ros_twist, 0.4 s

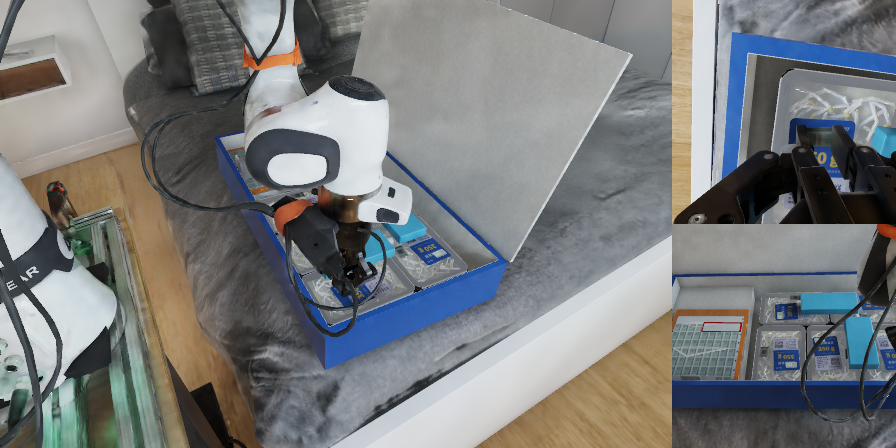R 369 13 127, -14 4 -99, -17 98 7, 22. Camera 216 -453 682, 24 72 -65, 91 -40 -11

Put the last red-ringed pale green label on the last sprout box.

twist: {linear: {x: -0.006, y: 0.005, z: -0.034}, angular: {x: 0.00, y: -0.01, z: -0.01}}
gripper: {position: 0.012}
